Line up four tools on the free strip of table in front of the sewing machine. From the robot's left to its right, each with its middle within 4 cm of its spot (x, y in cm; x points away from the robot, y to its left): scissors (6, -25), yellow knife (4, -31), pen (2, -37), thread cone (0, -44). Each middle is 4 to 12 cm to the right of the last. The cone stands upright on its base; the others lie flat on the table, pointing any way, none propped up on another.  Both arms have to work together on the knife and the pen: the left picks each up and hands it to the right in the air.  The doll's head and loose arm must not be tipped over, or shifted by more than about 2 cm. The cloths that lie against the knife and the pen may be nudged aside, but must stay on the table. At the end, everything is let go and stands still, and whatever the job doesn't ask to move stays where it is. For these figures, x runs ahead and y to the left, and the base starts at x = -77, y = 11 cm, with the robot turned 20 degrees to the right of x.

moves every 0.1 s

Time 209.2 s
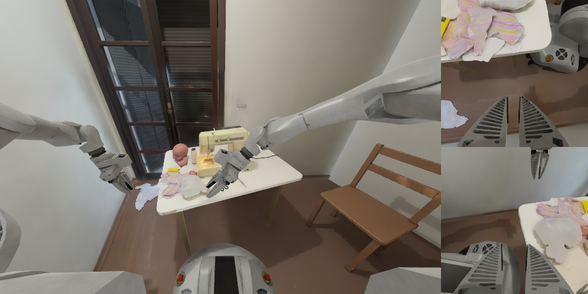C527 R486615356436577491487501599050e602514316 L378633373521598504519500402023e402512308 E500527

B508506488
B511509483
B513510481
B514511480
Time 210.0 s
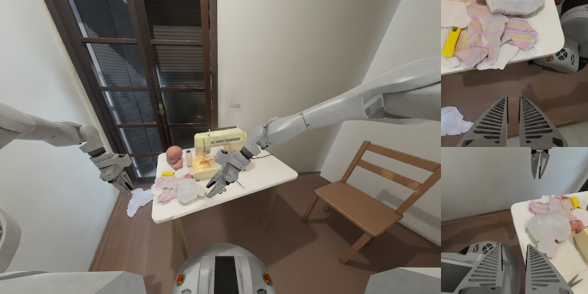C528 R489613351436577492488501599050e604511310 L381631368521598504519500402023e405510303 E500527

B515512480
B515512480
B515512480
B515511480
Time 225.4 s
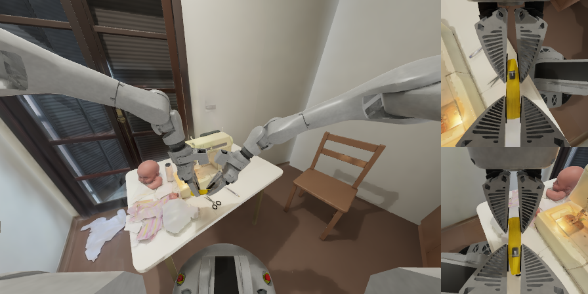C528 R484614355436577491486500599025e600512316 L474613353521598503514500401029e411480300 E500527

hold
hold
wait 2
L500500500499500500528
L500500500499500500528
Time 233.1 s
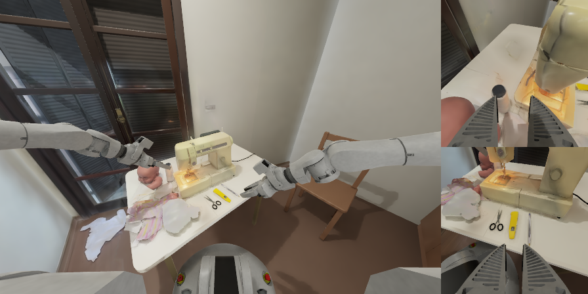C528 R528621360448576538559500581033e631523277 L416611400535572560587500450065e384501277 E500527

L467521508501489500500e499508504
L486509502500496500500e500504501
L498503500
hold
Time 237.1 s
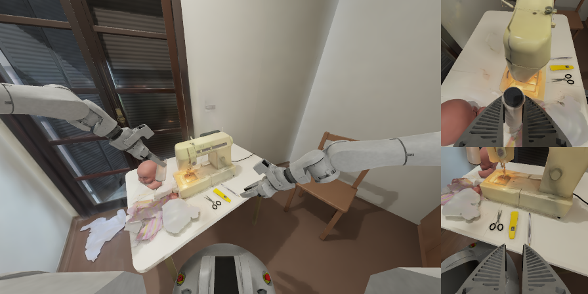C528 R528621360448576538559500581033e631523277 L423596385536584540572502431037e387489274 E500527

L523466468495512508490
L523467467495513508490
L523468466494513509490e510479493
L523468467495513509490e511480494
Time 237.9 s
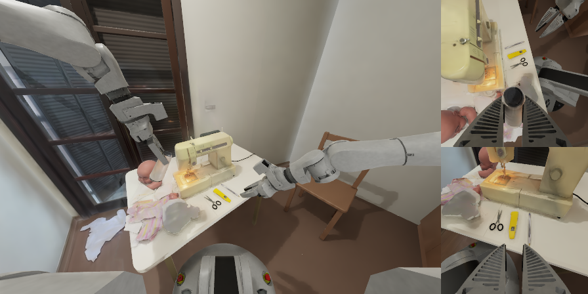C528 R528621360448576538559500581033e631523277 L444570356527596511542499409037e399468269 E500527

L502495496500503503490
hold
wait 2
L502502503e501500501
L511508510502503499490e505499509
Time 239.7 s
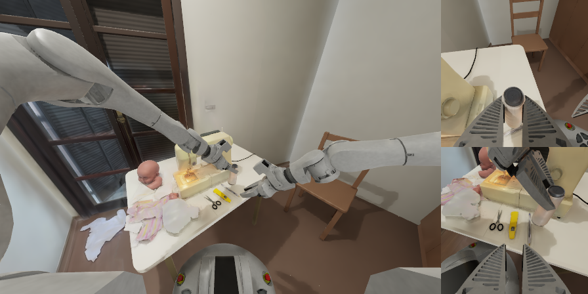C528 R528621360448576538559500581033e631523277 L521613395560572537549504413037e435489316 E500527

L535526508500491492490e521529516
L521516504500494495490e513518509
L510507501500498498490e505508504
L503501501
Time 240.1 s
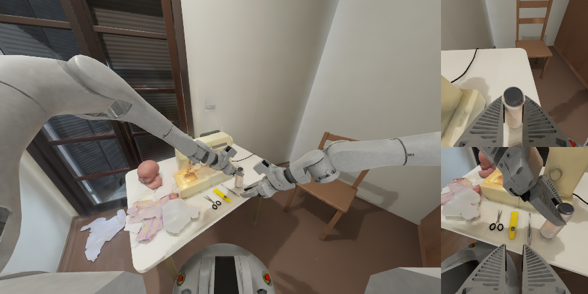C528 R528621360448576538559500581033e631523277 L530620397561567542556500417037e441497321 E500527

L501499502
hold
hold
L499504502
L498507503
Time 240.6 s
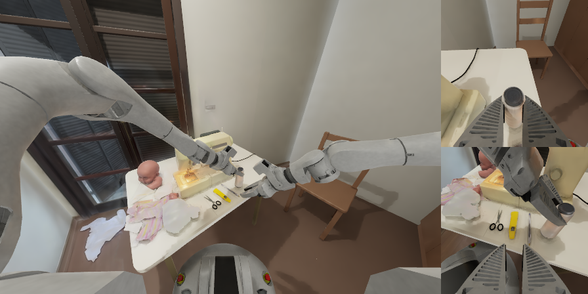C528 R528621360448576538559500581033e631523277 L530621398561567542556500417037e441497321 E500527

L498507503
L499505502
L499505501
L500505502500500499490
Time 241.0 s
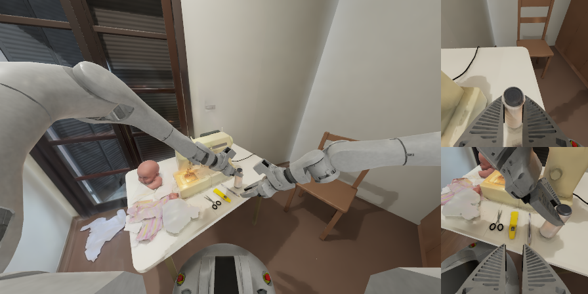C528 R528621360448576538559500581033e631523277 L529623398561567542557500417037e441499322 E500527

L500505502
L500503501
hold
hold
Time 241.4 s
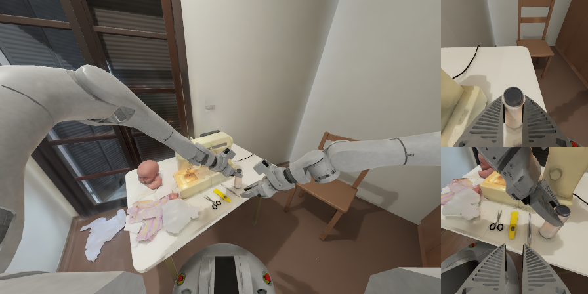C528 R528621360448576538559500581033e631523277 L529624399561567542557500418037e441500322 E500527

hold
hold
L500500500500500500534
L500500500500500500534
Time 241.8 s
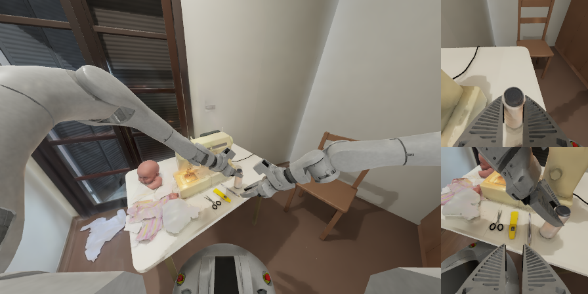C528 R528621360448576538559500581033e631523277 L529624399562567542557500417052e441500322 E500527

L500500500500500500530
L500500500500500500506
hold
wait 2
L487486491
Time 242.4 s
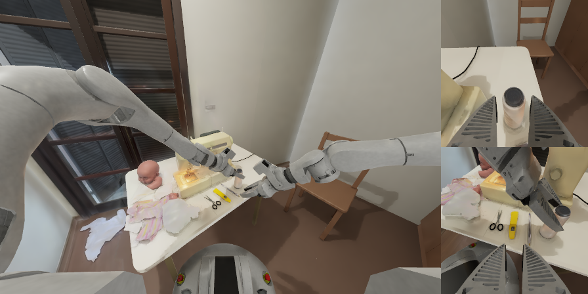C528 R528621360448576538559500581033e631523277 L528624398562567542556500417069e439499321 E500527

L474472483
L468461482
L468458483
L482472491
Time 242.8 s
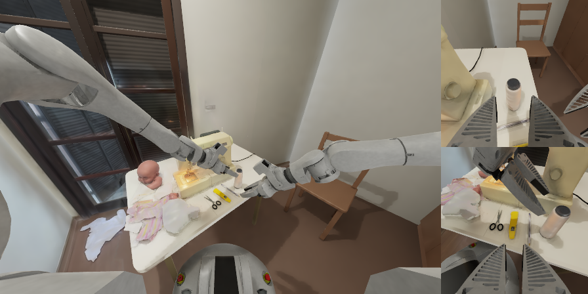C528 R528621360448576538559500581033e631523277 L517612390562567542556500417069e429488315 E500527

L495487498
L499498498
L499501498
L499501499
L498501499
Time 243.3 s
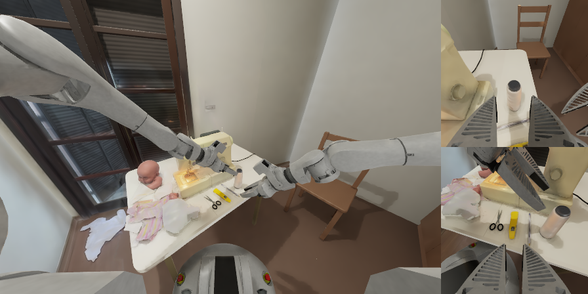C528 R528621360448576538559500581033e631523277 L517610390562566542556500417069e428487313 E500527

hold
hold
hold
hold
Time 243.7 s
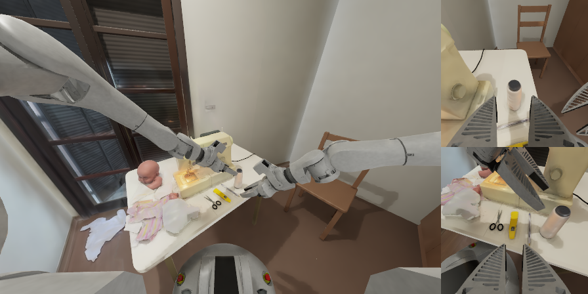C528 R528621360448576538559500581033e631523277 L516610390562567542556500417069e428486313 E500527

hold
hold
hold
hold
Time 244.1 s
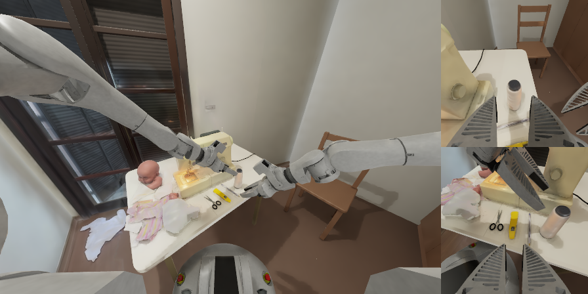C528 R528621360448576538559500581033e631523277 L516610390562567542556500417069e428486313 E500527

hold
hold
hold
hold
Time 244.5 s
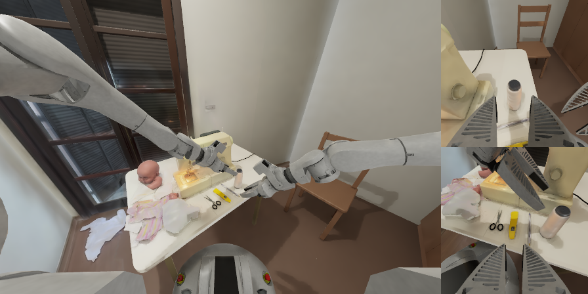C528 R528621360448576538559500581033e631523277 L516610390562567542556500417069e428486313 E500527

done
